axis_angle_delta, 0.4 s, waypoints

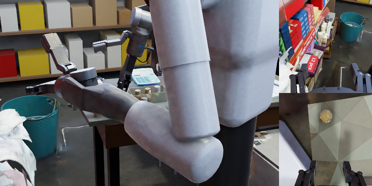R 456 -83 79, 18 25 -95, 81 -58 0, 46. L 464 215 178, 94 -16 -29, -16 -99 2, 72. Camera -447 791 569, 63 -68 -37, -73 -68 0

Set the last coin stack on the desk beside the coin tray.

right position: 4.3 7.6 -1.2; rotation: -0.55 -0.77 -0.33 0.3; gripper: 4.6
